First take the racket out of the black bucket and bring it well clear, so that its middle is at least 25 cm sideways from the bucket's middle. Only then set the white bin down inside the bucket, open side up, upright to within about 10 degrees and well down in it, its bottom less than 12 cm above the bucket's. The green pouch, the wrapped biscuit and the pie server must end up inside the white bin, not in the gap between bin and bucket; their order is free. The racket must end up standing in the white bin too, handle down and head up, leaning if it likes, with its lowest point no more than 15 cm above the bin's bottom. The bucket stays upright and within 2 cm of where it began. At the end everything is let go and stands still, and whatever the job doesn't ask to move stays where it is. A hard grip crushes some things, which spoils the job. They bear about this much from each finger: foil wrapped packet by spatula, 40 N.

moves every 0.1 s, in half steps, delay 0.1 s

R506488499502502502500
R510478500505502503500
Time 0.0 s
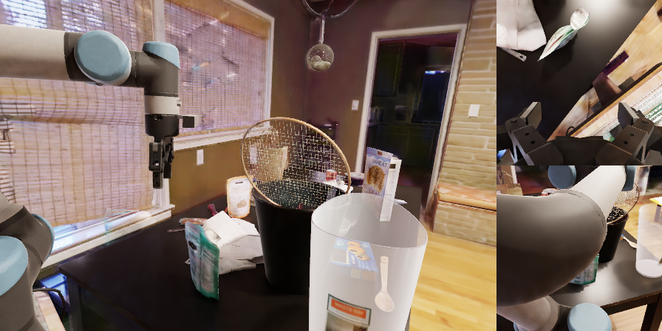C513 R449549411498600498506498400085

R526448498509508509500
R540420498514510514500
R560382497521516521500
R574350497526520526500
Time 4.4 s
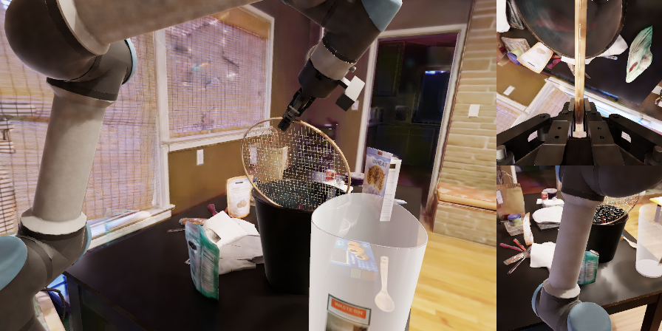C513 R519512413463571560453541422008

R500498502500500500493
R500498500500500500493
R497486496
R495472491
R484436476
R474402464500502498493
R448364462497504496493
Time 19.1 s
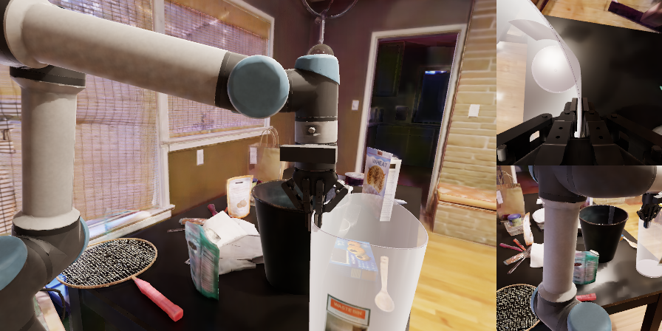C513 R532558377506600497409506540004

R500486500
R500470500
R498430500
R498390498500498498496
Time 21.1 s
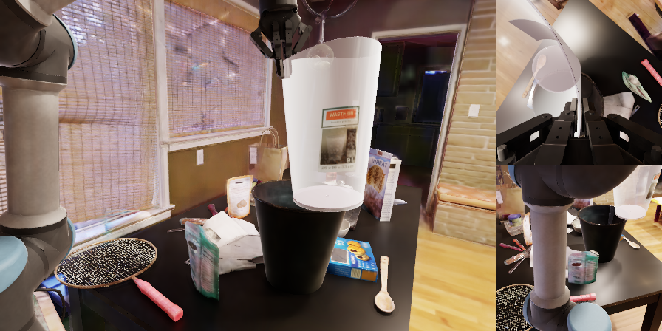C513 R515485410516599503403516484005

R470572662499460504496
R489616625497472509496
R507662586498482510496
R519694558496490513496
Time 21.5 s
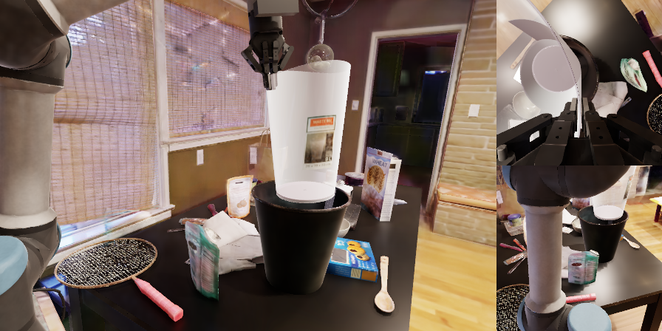C513 R512495429513599504406513469005

R520716537496496511496
R520726525498498510496
R515730516497500509496
R512732510
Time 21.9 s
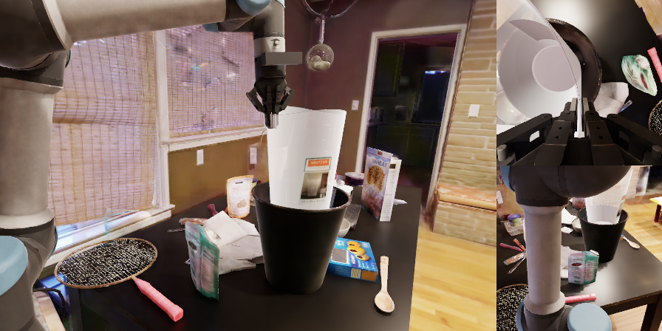C513 R515517433508600503406509466005

R507708507
R505684505
R501642504
R500608502
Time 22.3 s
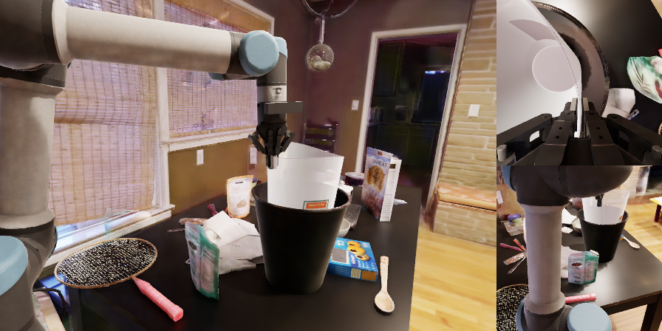C513 R516546434506600502406506466005

R498576502
R498554502
R498534502
R500520502
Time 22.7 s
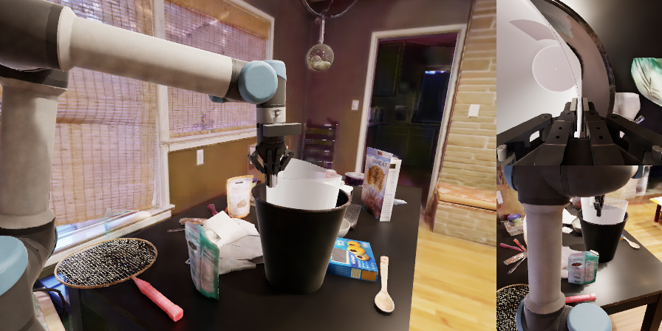C513 R516555434506600502406506466005

R500510502
hold
hold
hold
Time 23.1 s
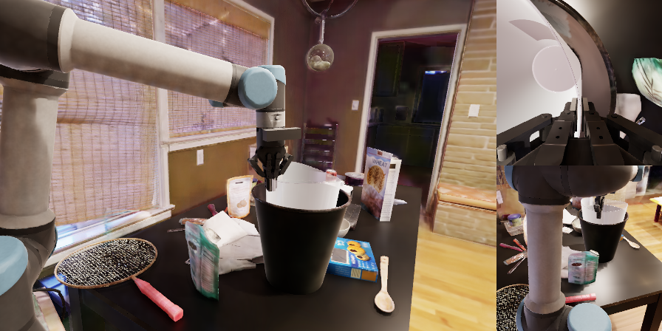C513 R516556434506600502406506466005

hold
hold
hold
hold
R500496500500500500527
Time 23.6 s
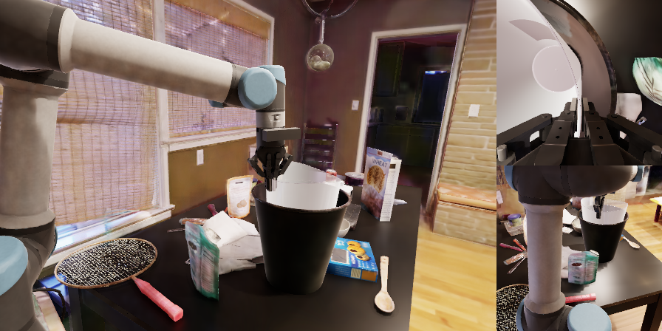C513 R516556434506600502406506467005

R500496500500500500527
R500496500500500500527
R500496500500500500527
R500498500500500500521
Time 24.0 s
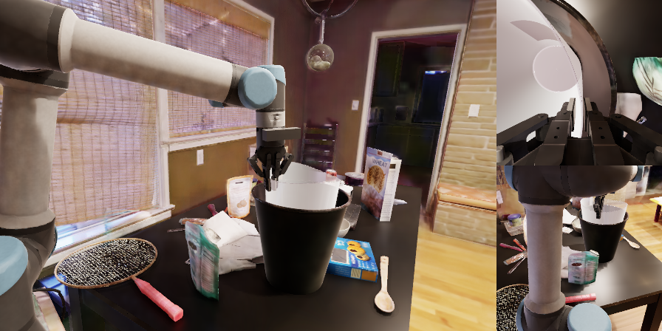C513 R516556434506600502406506467018

R500498500500500500506
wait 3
R500486500
R500472500
R498432500
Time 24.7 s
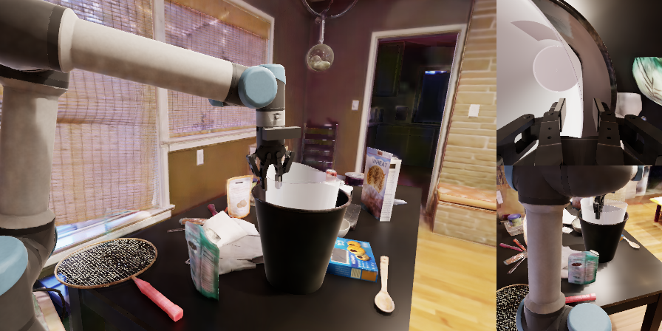C513 R516555434506600502406506467031

R498396500
R484378513496494499500
R468372527494490499500
R430402559485480496500
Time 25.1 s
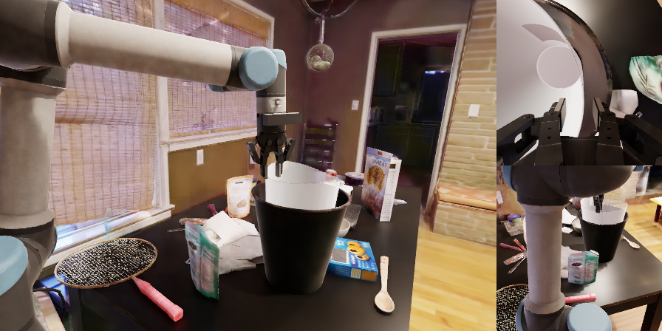C513 R515543435506600501406506466031

R398434589479470493500
R368466616472460490500
R349490635468454489500
R338514646465450485500
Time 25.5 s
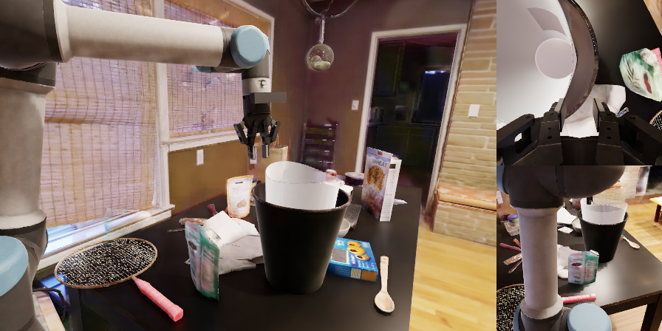C513 R503536446509599493412505453031

R336532655465448483500
R342558658466448479506
R349580659470448474506
R360604657473448472510
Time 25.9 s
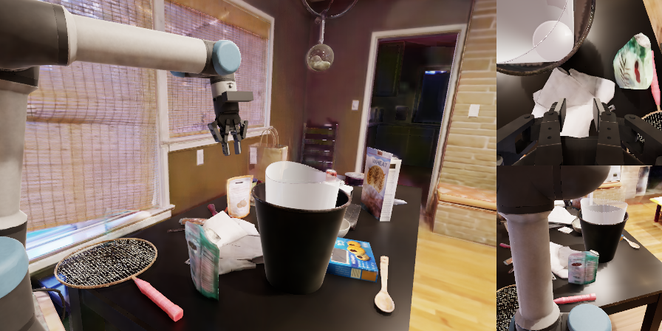C513 R484540464519596482424503435031

R368620656475448469510
R376634655477448467511
R380642654479448467508
R382646654481448467510
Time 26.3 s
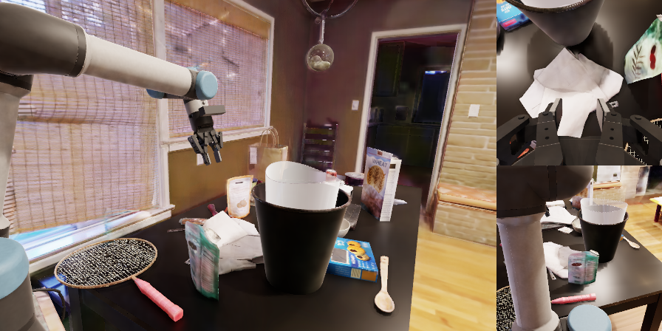C513 R468553483536591479441505420041

R382648654481448467508
R382650652481448467510
R382650652481448467508
R383652650480448465510
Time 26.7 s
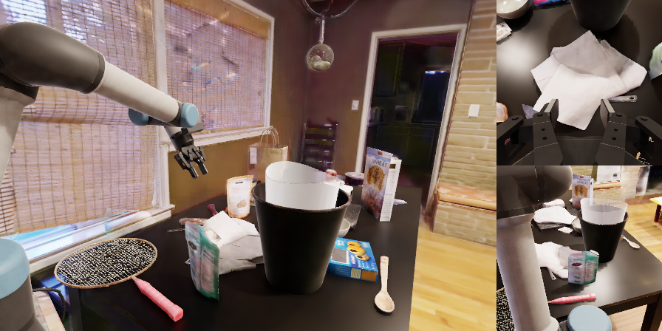C513 R455570502553583482460505409050

R383654650480448465508
R392664640482448462508
R399674629483448458506
R415672604488452459505
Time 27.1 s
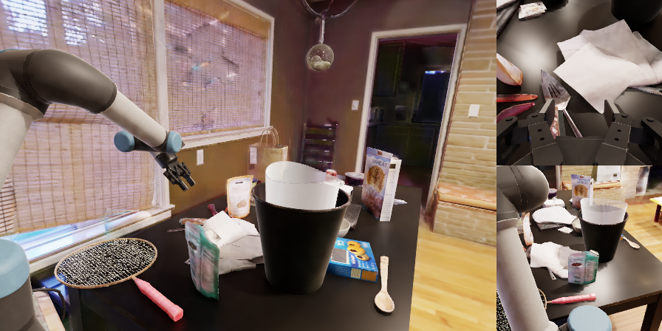C513 R442589520568573489481503402057

R430666584490458461500
R450636556493468469500
R465610536496476474500
R478576518497484482500
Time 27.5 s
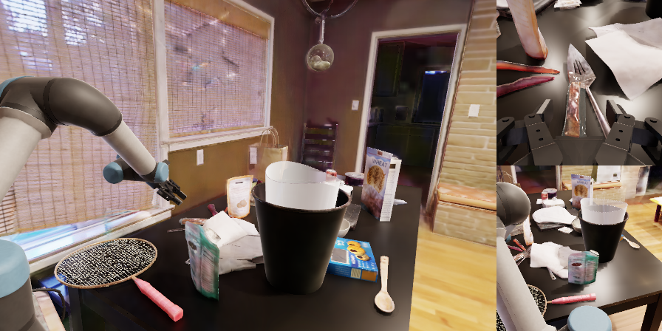C513 R434605529578562498496501400060

R487548508498490490500
R492530501497494494500
R496518499
R498514498
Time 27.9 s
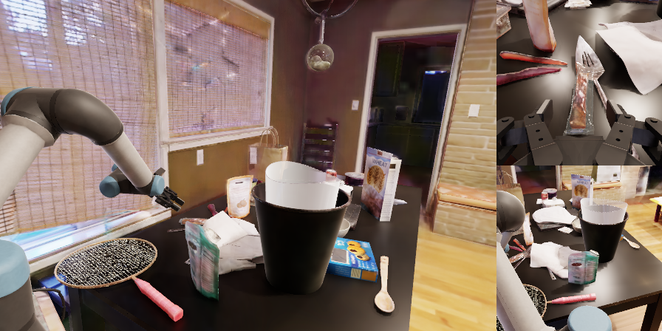C513 R432611531582558502501501400060

R499512496
R500510498
R500506498
hold
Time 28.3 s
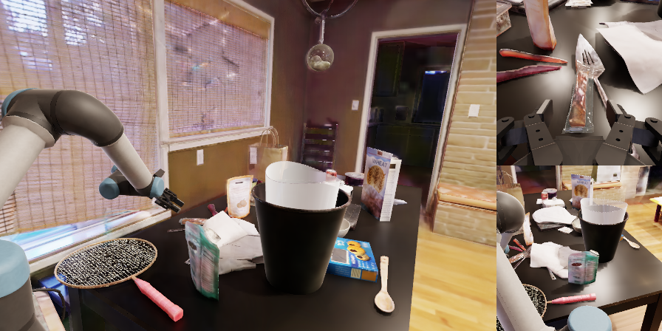C513 R432612531582557502502500400060

hold
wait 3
R508512501500504500500
R516524502500506500500
R531548503500510500500
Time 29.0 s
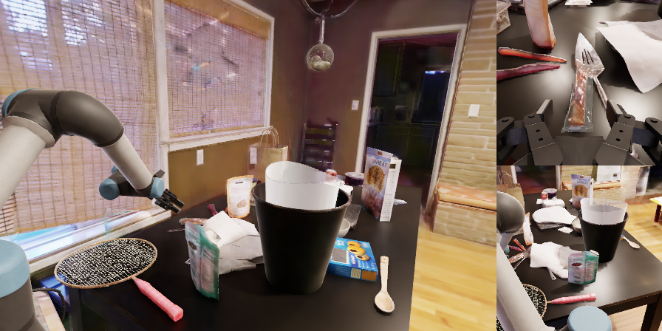C513 R432613531582557501502499400060

R545566505502514500500
R545566505502514500500
R543562505502512500500
R535548503502508500500
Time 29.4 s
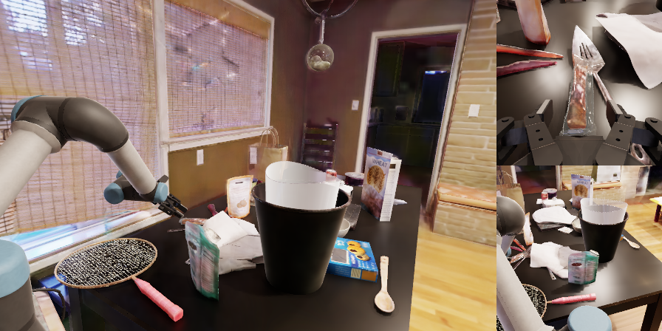C513 R436620531582557498498499400060

R529538502
R520524501
R514514502
R510506502
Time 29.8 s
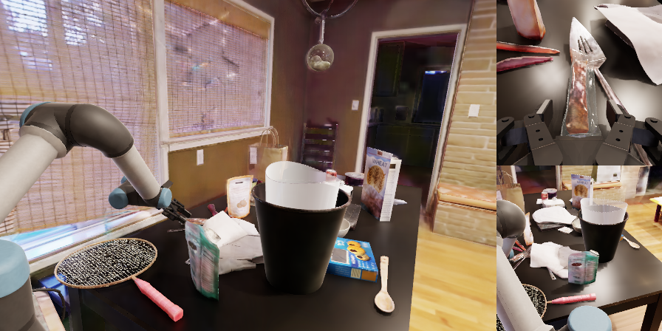C513 R440625531582557496495500400060

R507502503
R505500503500500500460
R502498502500500500460
R502498502500500500460
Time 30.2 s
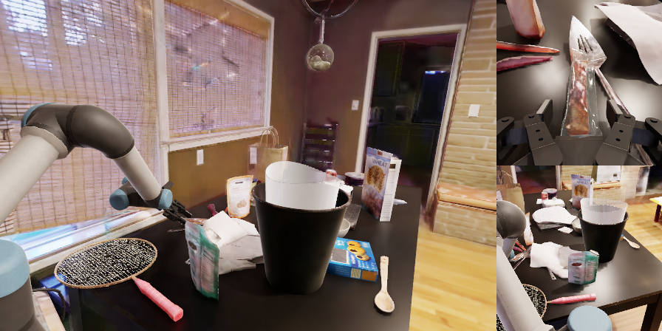C513 R440625532582557496495500400060

hold
R502498502500500500460
R500498500500500500463
R500500500500500500475
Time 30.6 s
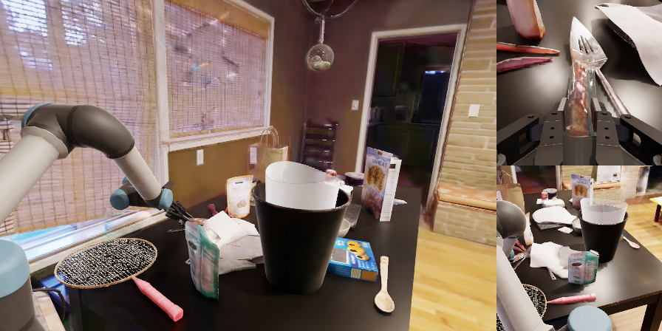C513 R440625532582557496495500400025

R500500500500500500475
R500500500500500500475
R500486500
R500470500
R500424500
R500382500
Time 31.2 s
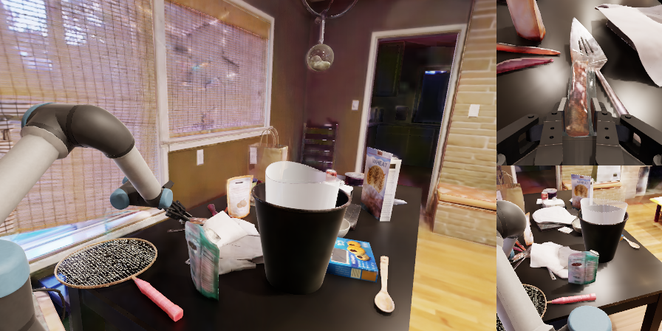C513 R440623532582557496495500400025

R511334492503502504490
R524300484503506506490
R557292461506512515490
R588294440508518523490
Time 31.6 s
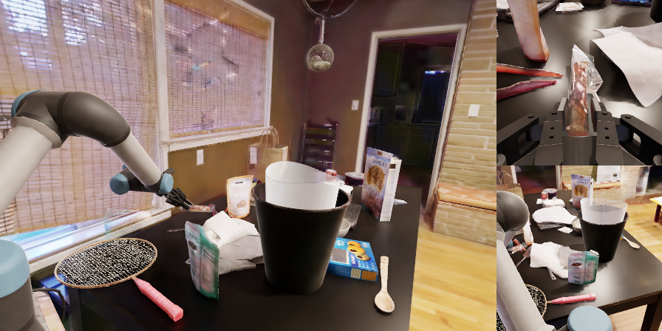C513 R442604531581559495494500400025

R615304421511524529490
R634312410513528532490
R643318403513530534490
R646320400514530536490
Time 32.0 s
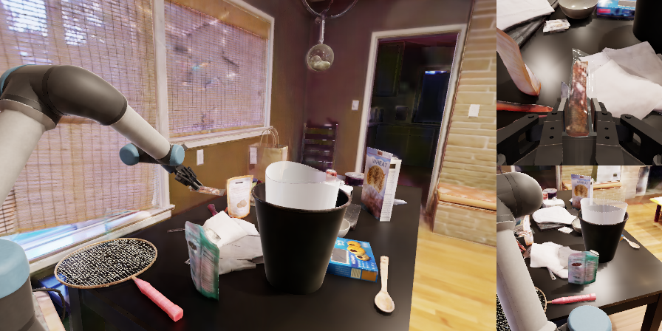C513 R457581522572568490484503401025

R648322400514530538490
R650320400514530538490
R650320400516532538490
R650320400516532536490
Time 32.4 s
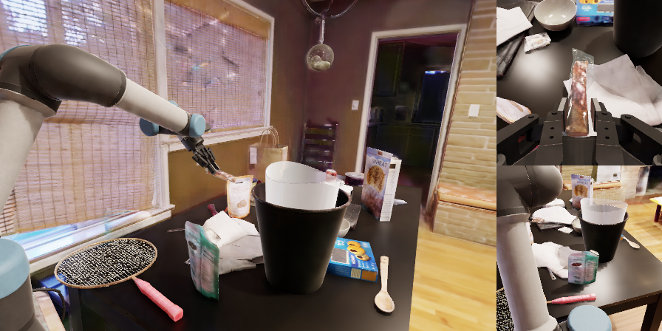C513 R475561511559579485471504404025

R648318400516532536490
R648318400514530536490
R648320398516532538490
R648320398516532538490
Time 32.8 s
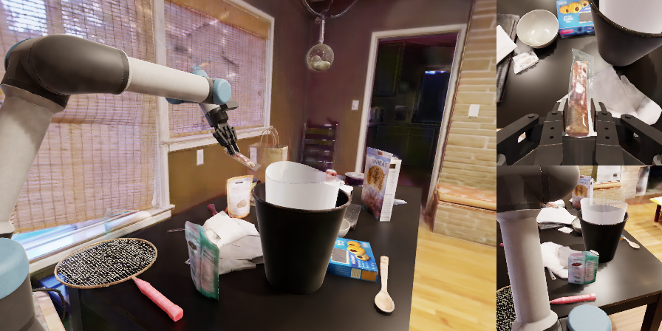C513 R493540499544588483458504409025

R648332384520538537490
R646344374526544538490
R639372349536556537490
R634396330544566536490
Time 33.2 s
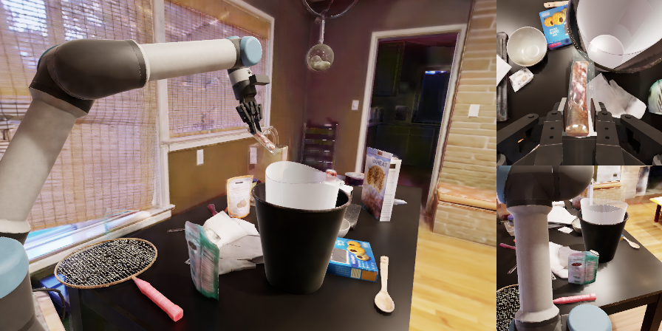C513 R512520486526595486443504418025

R621434311554578532490
R611464301561588531490
R593520316557584528490
R578568336552576524490
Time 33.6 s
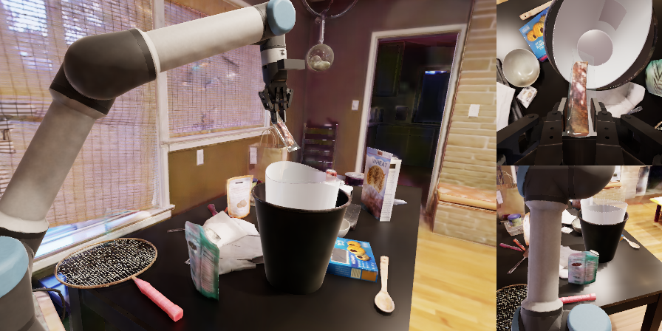C513 R525513466512599499422509438025

R557628382538558520490
R539676423525540518490
R524710458515524516490
R513730482506512515490
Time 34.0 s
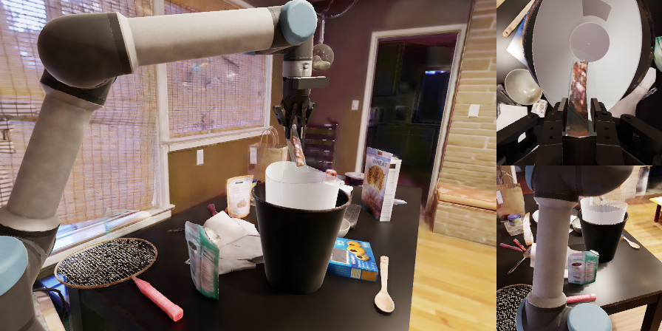C513 R534530450504599515407509464025

R507740495504506514490
R504746501502504514490
R505744505500502512490
R503742508500502512490
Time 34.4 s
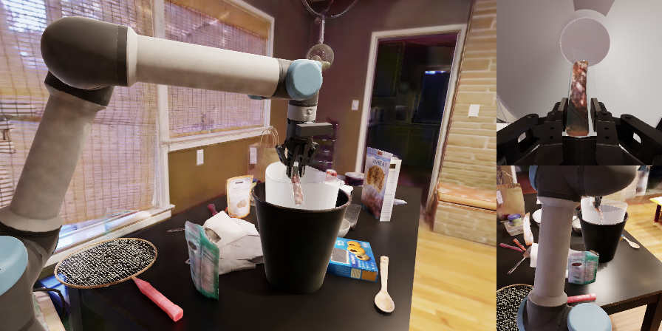C513 R535554449499599517406505466025

R501724506500502510490
R499708506499502506490
R497672505
R496642503
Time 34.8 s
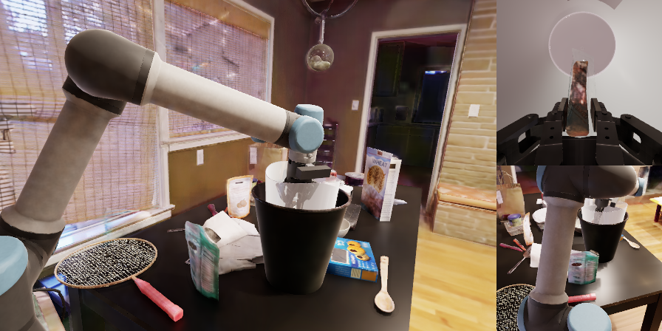C513 R536584450495599516406501466025

R496606503
R496578503
R496550503
R496530503
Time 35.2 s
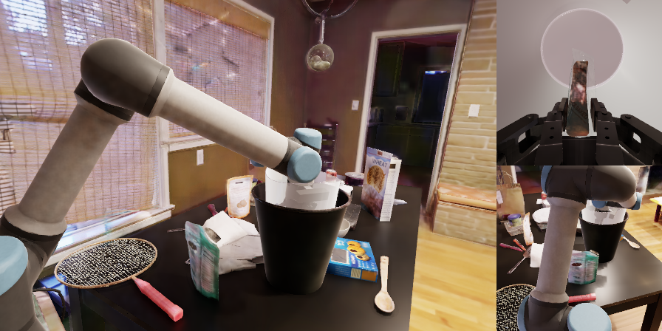C513 R536595450495599516406501466025

R496518501
R496510501
R496506501
hold
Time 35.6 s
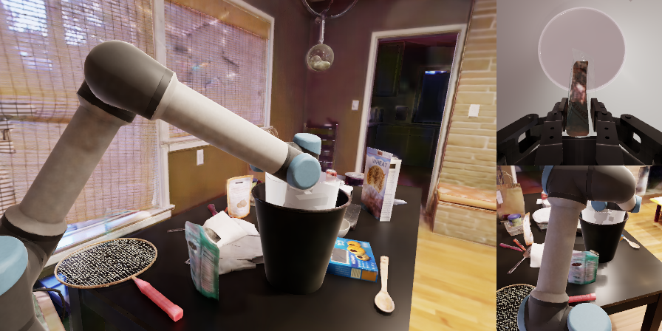C513 R536598450495599516406501467025

hold
hold
hold
hold
R500496500500500500521
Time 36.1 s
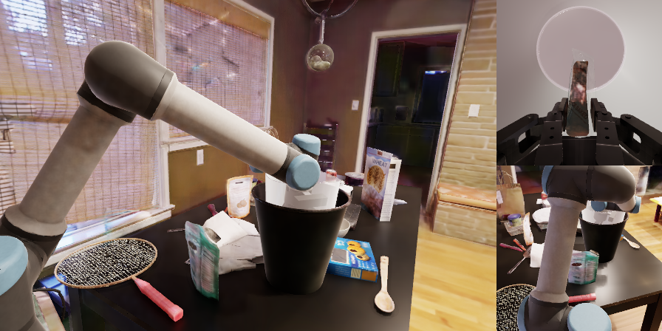C513 R535599451495599516406500467025

R500496500500500500521
R502496500500500500521
R502496500500500500521
R502496500500500500520
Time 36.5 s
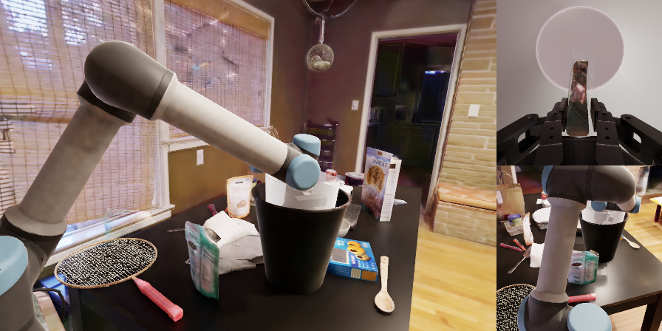C513 R535599450494599516406500467033

R502496500500500500506
hold
hold
hold
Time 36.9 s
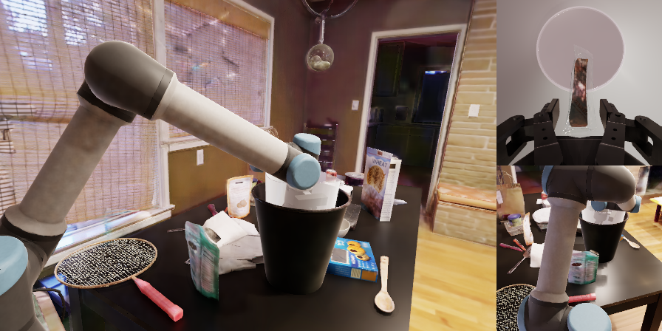C513 R535598451494599516406500467046

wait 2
R500486500
R500470500
R500428498
R501390496
R501344494
R501308494
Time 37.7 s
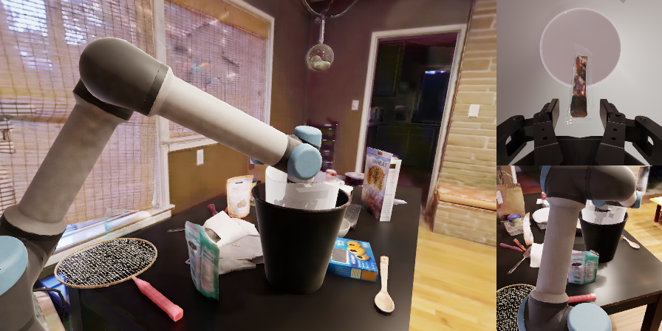C513 R535589450494599516406500467046

R499282492498498498500
R499268492
R496260490493498497500
R495258491491498497500
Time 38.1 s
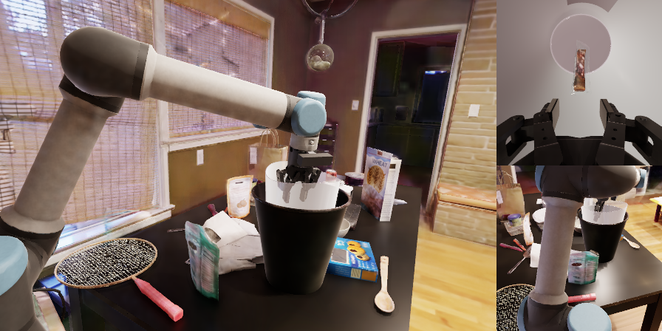C513 R536567450495599515406500467046

R478278501487494494500
R459298512485488492500
R417356539480474489495
R382406563477460485495
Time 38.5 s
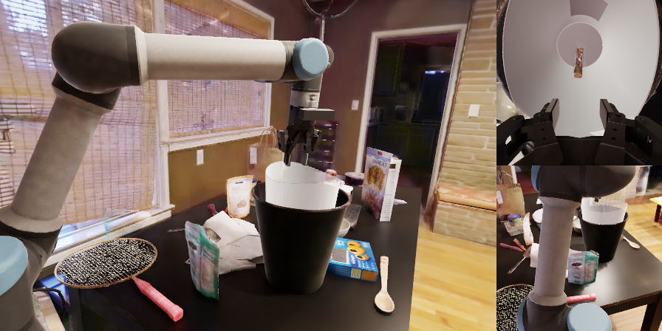C513 R534540450496599511407500464046

R345456587475446482491
R322492602472438478491
R309520613472432476490
R301540616472430474493
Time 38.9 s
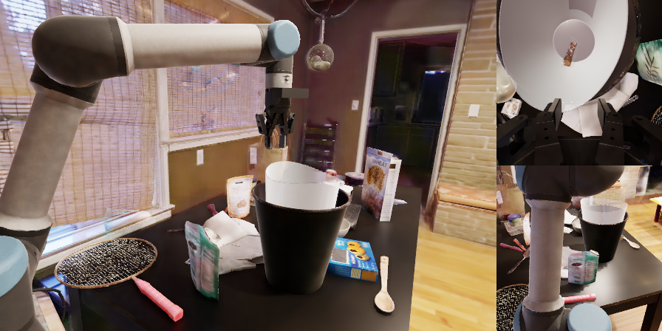C513 R515532460504600499417502444039

R301560616471428472493
R303576615473428470495
R311596610476430465500
R316612607478430463500
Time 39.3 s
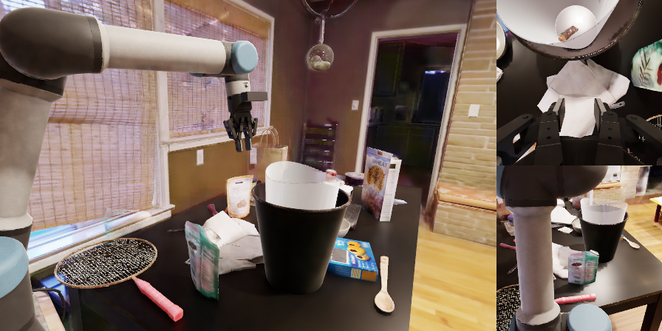C513 R491539475517598490438503422033

R324628604482432462500
R329640599486434460500
R335650596488436459500
R336656594490436459500
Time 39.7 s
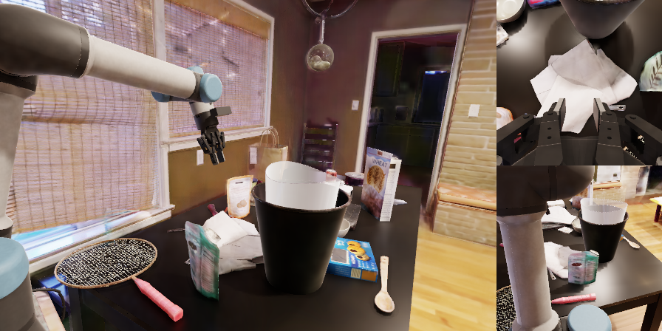C513 R473552486533594490459505409032

R338660592490438459500
R340664592490438459500
R342666589490438459500
R342668589490438459500
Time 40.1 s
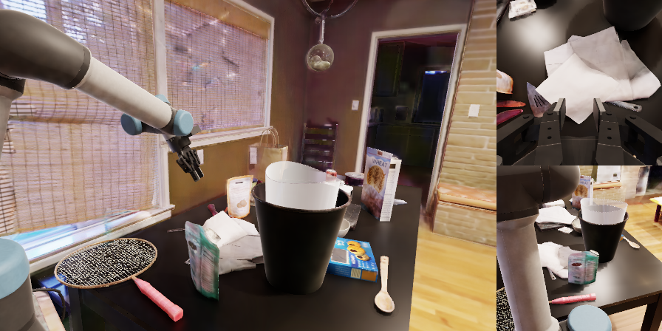C513 R455570498551586498485506401032

R351678582491440457500
R357686573493440457500
R377682555498448458500
R397674540500454462500
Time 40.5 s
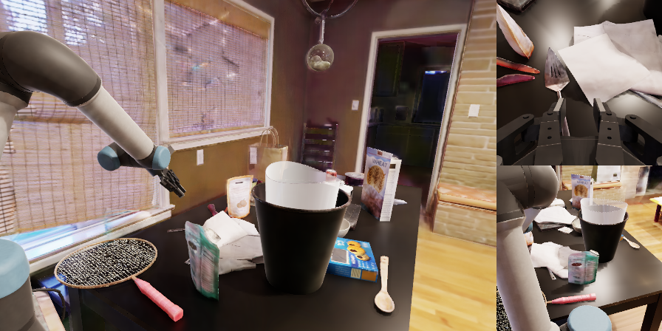C513 R437590509564576510511503401032

R423642524501464469500
R443612513501474478500
R464576506500484486500
R478548499499490492500
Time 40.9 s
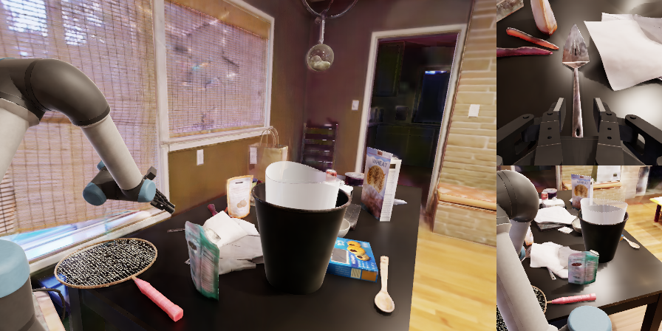C513 R427608513572566521527501404032

R488530498499494494500
R493518497
R495514497
R495510497
